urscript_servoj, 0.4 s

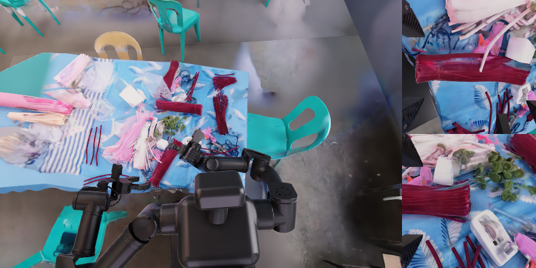R joints -44 -12 76 -112 -117 -31 -79, 362 167 106, 33 42 -85, -44 -73 -53, 100. L joints 66 46 60 -136 53 61 -45, 211 348 89, 25 -55 -80, -43 -80 41, 90. Camera -11 46 1232, 39 -2 -92, -7 -100 -1
servoj([-0.7628, -0.2024, 1.3322, -1.9568, -2.0401, -0.5339, -1.3772]) # right
rq_move(19) # right
servoj([1.1527, 0.7943, 1.0391, -2.3692, 0.9317, 1.0643, -0.7885]) # left
rq_move(41) # left

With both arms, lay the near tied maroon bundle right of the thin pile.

servoj([-0.7853, -0.1637, 1.4184, -1.9130, -2.0625, -0.6297, -1.3186]) # right
servoj([1.1429, 0.8099, 1.0079, -2.3586, 0.9289, 1.0576, -0.7744]) # left
